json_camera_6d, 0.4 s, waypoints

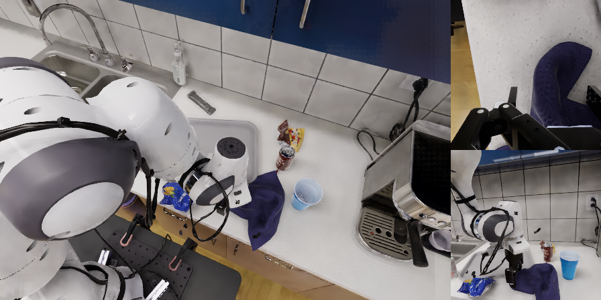R 15 178 876, 0 54 84, 44 -76 48, 75. Camera 1003, 0 -54 -84
{"arm": {"position": [0.015, 0.178, 0.876], "rotation": [-0.898, -0.370, 0.238, 0.440, -0.756, 0.485], "gripper": 0.075}}

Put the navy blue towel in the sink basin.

{"arm": {"position": [0.014, 0.177, 0.877], "rotation": [-0.900, -0.369, 0.234, 0.436, -0.760, 0.481], "gripper": 0.075}}
